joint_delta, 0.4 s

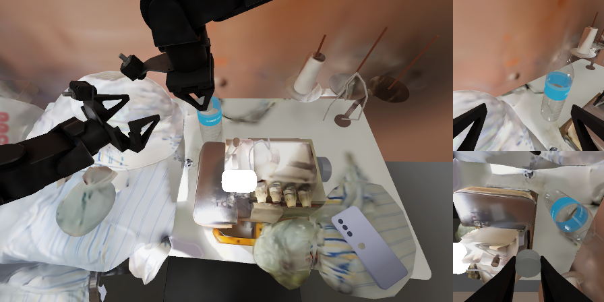R joints -103 0 114 -90 -100 7 73, 491 72 288, 2 -11 -99, 100 5 1, 27. L joints 33 -68 -72 114 62 13 11, 518 220 233, 79 -58 -20, -59 -81 1, 98. Torso joints 40. Base. Camera 215 25 577, 49 0 -87, 0 -100 0

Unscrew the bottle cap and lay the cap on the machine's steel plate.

R522472524465502419488473 L493430517535550516503502 B500500500
